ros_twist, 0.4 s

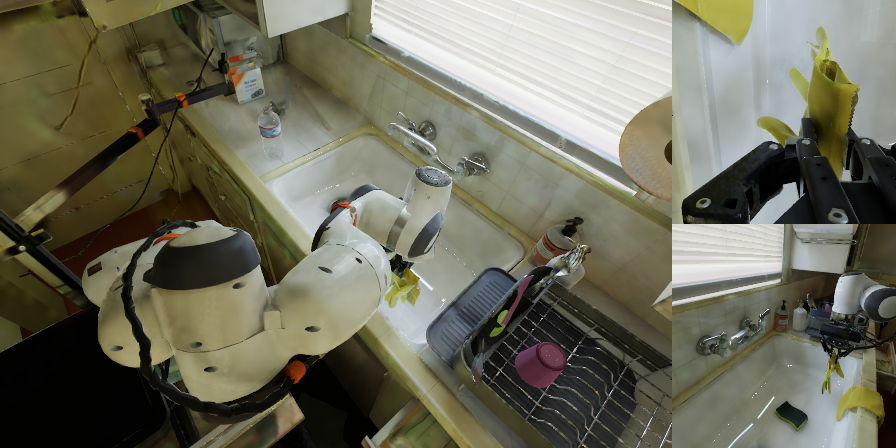R 478 -191 204, -3 0 -100, 100 3 -3, 21. Camera 60 -463 1006, 36 50 -79, 81 -59 0

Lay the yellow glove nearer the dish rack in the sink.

twist: {linear: {x: 0.086, y: 0.024, z: -0.107}, angular: {x: -0.01, y: 0.00, z: -0.01}}
gripper: {position: 0.000}
